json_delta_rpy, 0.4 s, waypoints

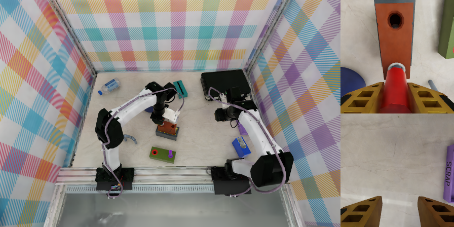R 269 -270 169, 37 4 -93, 12 -99 0, 39. L 257 60 157, -3 -1 -100, -95 32 2, 25. Camera -172 1 967, 50 1 -87, -1 -100 -1

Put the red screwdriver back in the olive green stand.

{"right": {"rotation": {"roll": 0.1, "pitch": 0.0, "yaw": 0.1}, "grip": 0.43}, "left": {"position": {"x": 0.3, "y": -0.7, "z": -0.4}, "rotation": {"roll": 1.2, "pitch": 0.0, "yaw": 56.2}, "grip": 0.00}}
